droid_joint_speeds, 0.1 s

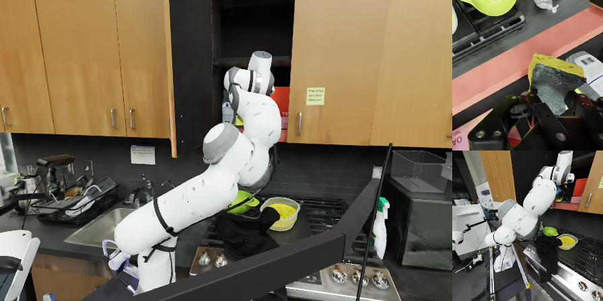R joints 95 -56 -59 -92 -43 107 31, 622 -18 756, 51 41 -75, -4 89 46, 41. Camera -487 -521 861, 85 48 -22, 49 -87 0

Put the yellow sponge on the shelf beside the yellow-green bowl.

[0.76, 0.26, -0.73, 0.75, -0.01, 0.02, -0.35, 0.96]
